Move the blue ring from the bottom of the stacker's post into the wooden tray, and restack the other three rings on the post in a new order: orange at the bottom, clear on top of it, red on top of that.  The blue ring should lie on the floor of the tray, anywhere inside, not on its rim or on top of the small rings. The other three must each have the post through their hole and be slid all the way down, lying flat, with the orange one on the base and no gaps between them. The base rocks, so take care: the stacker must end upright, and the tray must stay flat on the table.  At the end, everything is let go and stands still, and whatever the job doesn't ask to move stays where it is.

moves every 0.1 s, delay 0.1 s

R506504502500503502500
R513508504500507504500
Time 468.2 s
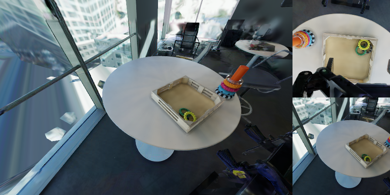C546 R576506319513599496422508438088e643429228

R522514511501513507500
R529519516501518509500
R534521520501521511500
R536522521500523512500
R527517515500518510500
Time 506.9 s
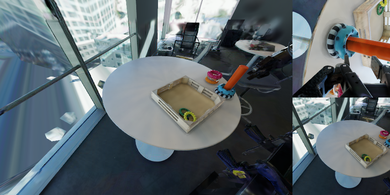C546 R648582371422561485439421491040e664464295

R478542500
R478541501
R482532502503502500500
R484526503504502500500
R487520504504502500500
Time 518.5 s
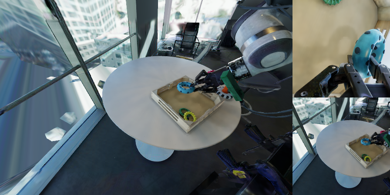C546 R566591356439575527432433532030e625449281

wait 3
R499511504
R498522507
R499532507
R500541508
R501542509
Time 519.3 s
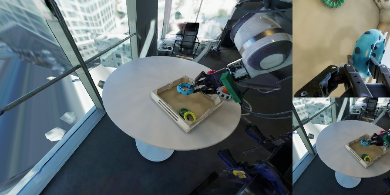C546 R565594355439574526433433532030e625451282

R502540509
R501529507502500499514
R501519505502500499510
R500510505502500499510
R499505505502500498500
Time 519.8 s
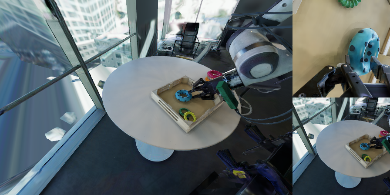C546 R566603354438574526434433533041e624456287

R500503504502500498500
R501502503502500498500
R505492499502500498500
R508482496502500498500
R516466496
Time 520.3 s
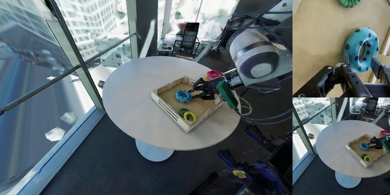C546 R566602355438574526434433533040e624455286

R523452496500501499500
R531443507497503501500
R537439517495505502500
R537440528493506504540
R536443534491507505540
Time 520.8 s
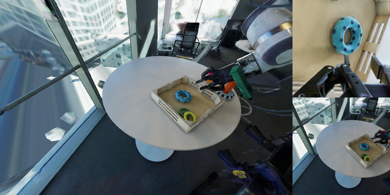C546 R574585358438573527436432536041e629446277

R536447537489508506540
R536450539488509506536
R533459539489509506527
R529467539489508506518
R527475538489507506508
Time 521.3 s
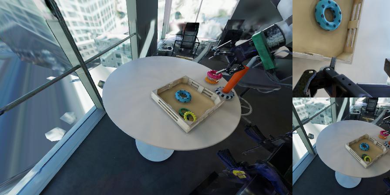C546 R587565371434571525446433551084e637439270

R518486529492505504500
R520490530491506504500
R523492532489506505500
R526492534488507505500
R533496539486508506500
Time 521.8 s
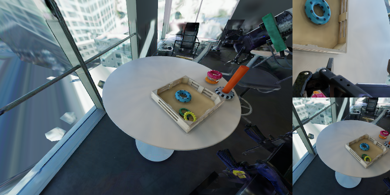C546 R596556379431569522456436563088e640440271

R536502541484509507500
R530507535486508505500
R531515535485508505500
R531522534484508505500
R526521530486506504500
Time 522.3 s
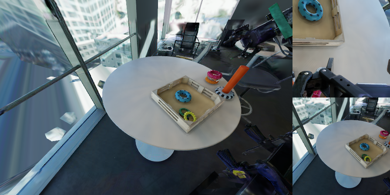C546 R608554388427566519470444577088e645443277

R528528530486507504500
R529534529485507504500
R527534526486506504500
R528540525485506504500
R528544524485506504500
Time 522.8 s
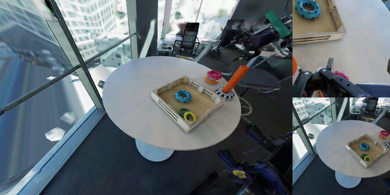C546 R618561395424563516483456588088e649451287

R527547523485506503500
R526551521485505503500
R525553519485505503500
R525555518485504503500
R518543515489503501500
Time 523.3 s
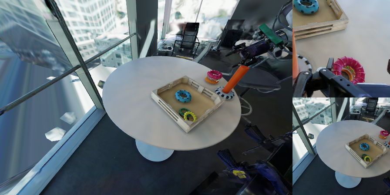C546 R628574399421560513494472596088e654463296

R518544515489502501500
R517546514488502501500
R519550513487503501500
R520554512487503501500
R518553510488502501500
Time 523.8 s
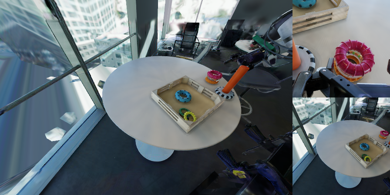C546 R635589401418557509502487599088e659477303

R515548509489501500500
R512542509491501499500
R508532508493500499500
R504528506495499498500
R502525503496498498500
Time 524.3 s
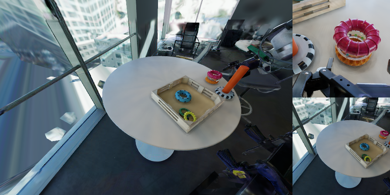C546 R639599402417555507506496600088e662488307

R501524501496498498500
R501524500497498498500
R501524499497498498500
R501523498497498498500
R501523498497499498500
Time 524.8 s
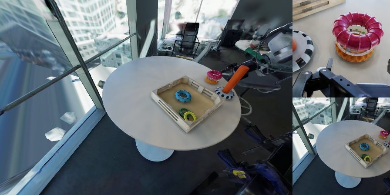C546 R639603402417555506507498600088e663492308

R501520499497499498500
R501517500498498498500
R501515502498498498500
R501513502498498498500
R501513502498498498500
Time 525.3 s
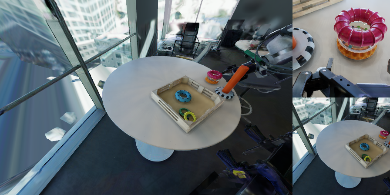C546 R639605402417555506507500600088e663493308

R501513501498498497500
R501513501499498498500
R500510501
R499506501
R499502500
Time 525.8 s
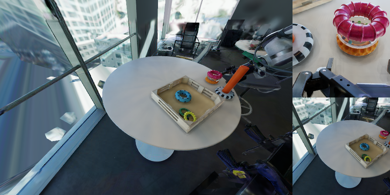C546 R639608402417556504506501600088e663496309

hold
R499498500
R499498499
R500498499
R500498498
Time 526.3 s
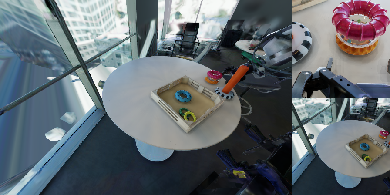C546 R639609402418557504505501600088e662497309

R501498498
R500498498
R500498498
R500498498
R490502499
R481506499
R472508500
R468508501
R473507504
R477505506501503499500
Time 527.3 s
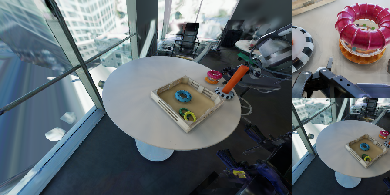C546 R633610401418557501502502600088e660497310

R481503507502504500500
R484501507502504500500
R488500506502504501500
R489500506502504501500
R489500507502505501500
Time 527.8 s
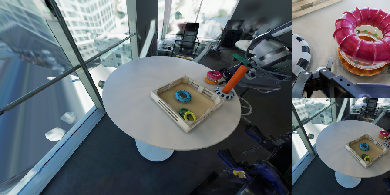C546 R627612401418557500501502600088e657497310

R487500508502505500500
R486500508502504500500
R486500507501504500500
R489500507501504500500
R493500507501504500500
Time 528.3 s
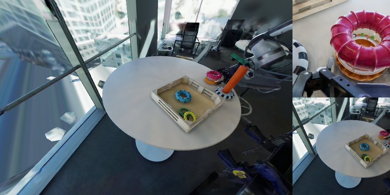C546 R624612401418557500502502600088e656497310

R496500507502504501500
R497500506502504501500
R497500507502504501500
R497500507502504501500
R498500505502503501500
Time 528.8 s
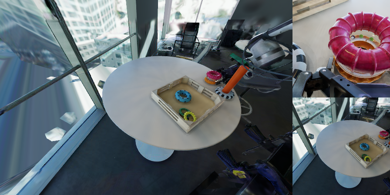C546 R623612402418557501503502600088e655497310

R498500503
hold
hold
R501498500
R502499500
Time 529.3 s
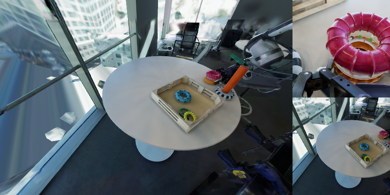C546 R622612403418557504505501600088e655497310

hold
hold
hold
hold
hold
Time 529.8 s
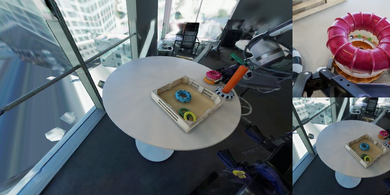C546 R622612403418557504505500600088e656496310

R499500497500500500479
R499500495500500500479
R499491494500500500481
R500481494499500499488
R501465493500499499488
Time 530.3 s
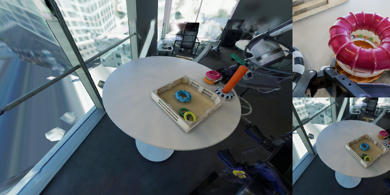C546 R622611402418556504505500600079e656495310

R503452493500498499488
R506442488499496499490
R509437483498494499490
R514435477497492499490
R518436474496492499490
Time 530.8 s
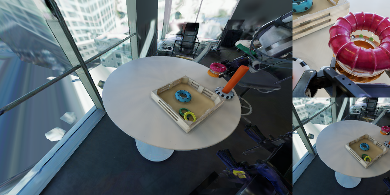C546 R623592401417556503502497600079e656482306

R520437472496491499490
R520439471496491498490
R520440471496490498490
R520441472496490498490
R518446476496491498490
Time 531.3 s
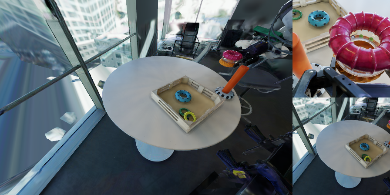C546 R628572395417556495492497600079e657470300

R517452480495492498490
R513470485495495497490
R509485489495497497490
R506496492496498497490
R505501493496498498490
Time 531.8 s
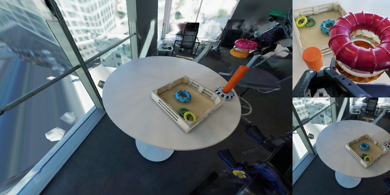C546 R632557391418556490485497599079e658463296

R505501493496498498490
R505500494496498498490
R504499497496499498490
R503499499498499498490
R502498502
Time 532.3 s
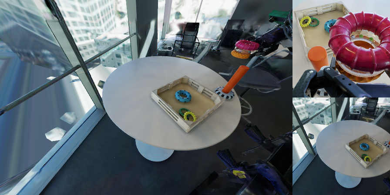C546 R633558389418556487484500599079e658463296

R501499503
R499500503
R499501502
R499503501
R499503501
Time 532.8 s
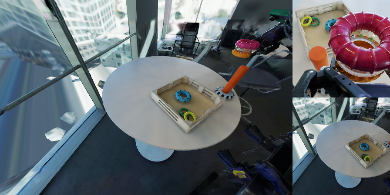C546 R633557389419557486484500599079e658463296

R500503501
R501502501
R501502501
hold
hold
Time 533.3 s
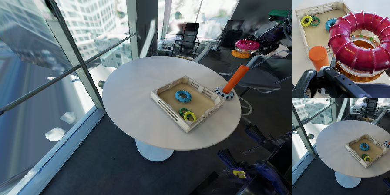C546 R633557389419557486484501599079e658463296

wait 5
R498498490
R496496479
R495495465
R493493452
R494492456
R494492453
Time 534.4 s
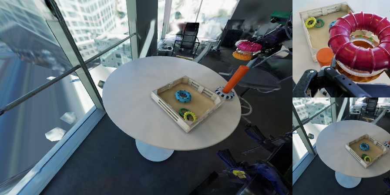C546 R632558383418555484483502598078e657460293

R494495451502502498490
R494504457502502498490
R495512464502502498490
R496517476502501498490
R498520486502501498490
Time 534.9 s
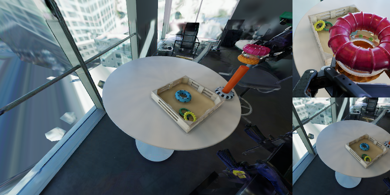C546 R631559370418555484483502598078e656453287

R498520493502501498490
R498521497502501498490
R498526499502501498490
R498530500502501499490
R498533500
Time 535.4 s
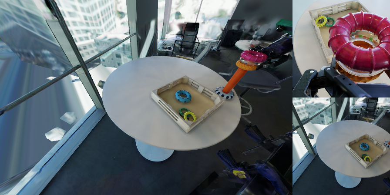C546 R631565368419556484482503598078e656454288

R498533501503502499490
R497533503503502500490
R496531505503502500490
R495531506503502500490
R495532508503502500490
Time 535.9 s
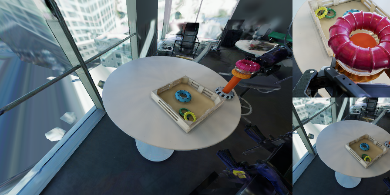C546 R631577367419557484482503598078e656459293

R495538508503502500490
R495544508502502501490
R496535508502502501490
R496535508502502501490
R496532508503502500490
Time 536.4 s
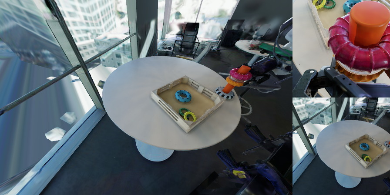C546 R631589367419557483482503598078e656465297

R496528508503503500490
R496526507503503500490
R497522507503503501490
R497519507503502501490
R498516506503502501490
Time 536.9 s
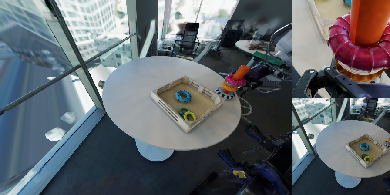C546 R630598367419557483482503598078e657471301

R497514506503502501490
R497513505503503500490
R497512504503503500490
R497511503503503501490
R497509502502503501490
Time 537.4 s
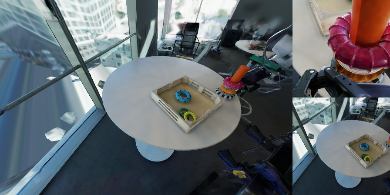C546 R630602367420557483482503598078e657474302

R497506503502503501490
R497504504503503501490
R497503505503503501490
R498502505503503500490
R498501503
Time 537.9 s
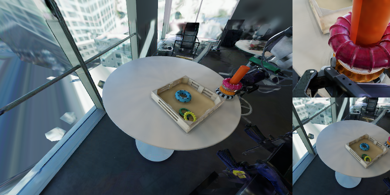C546 R630604367419557484482502598078e657475303

hold
hold
R500499498
R500498498
R500498498
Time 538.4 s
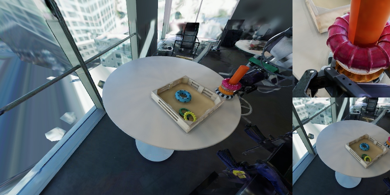C546 R630605368419557487484501599078e658475303

R500497498
R500497499
R500497499
R500497499
R500498499
hold
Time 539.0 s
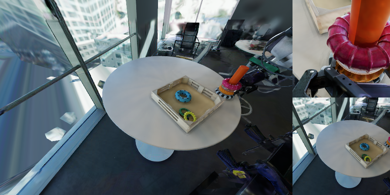C546 R630604368419557487485500599078e658474303

hold
hold
hold
hold
R500501500500499500514
R500501500500499500511
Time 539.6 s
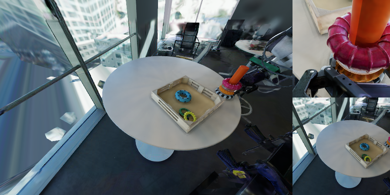C546 R630604368419557487485500599078e658474302

R500501500500499500511
hold
hold
hold
hold
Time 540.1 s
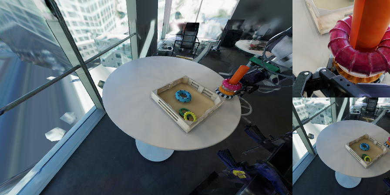C546 R630604368419557487484500599088e658474302

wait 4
R511501503
R522502507
R532494507
R539486506
R541472504
R540461504
R535454503
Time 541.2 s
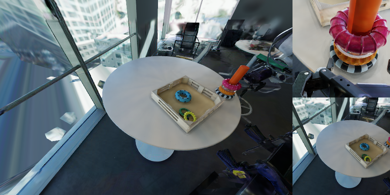C546 R640600370420558487483499599088e661474302

R531451503497501501500
R520463501497501501500
R511477499497501500500
R505490496497501500500
R501497495497500500500
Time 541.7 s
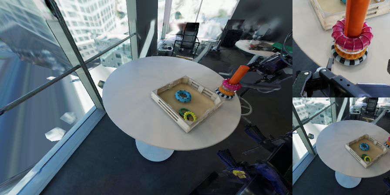C546 R649587373419558488483498599088e664469298

R501499495497500501500
R501498495497501501500
R501499496
R502499497
R502500498
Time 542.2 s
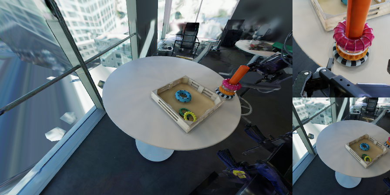C546 R649587372419557487484500599088e664469298

R501500499
R501500499
hold
hold
hold
